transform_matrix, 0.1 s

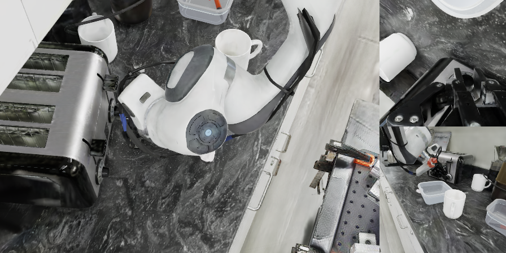R 636 41 49, 65 -32 -69, -25 77 -59, 21. Camera 288 520 963, 19 -47 -86, -92 -38 0
matrix: -0.722 -0.249 0.646 0.636 -0.552 0.770 -0.320 0.041 -0.417 -0.588 -0.693 0.049; gripper: 0.021

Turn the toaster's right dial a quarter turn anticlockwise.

matrix: -0.723 -0.242 0.647 0.635 -0.550 0.768 -0.328 0.038 -0.418 -0.593 -0.688 0.050; gripper: 0.046
